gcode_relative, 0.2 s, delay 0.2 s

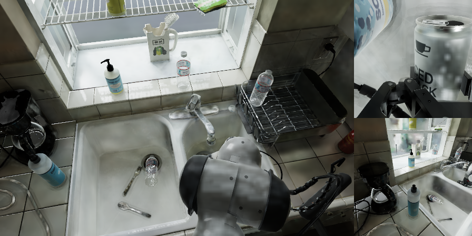R 472 -276 -160, 9 -15 -98, 45 89 -10, 57. Camera 61 36 885, 59 -7 -80, -13 -99 -1

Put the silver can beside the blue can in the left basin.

G91 G1 X-10.1 Y13.0 Z24.7 A-0.1 B0.1 C0.0 S57.1
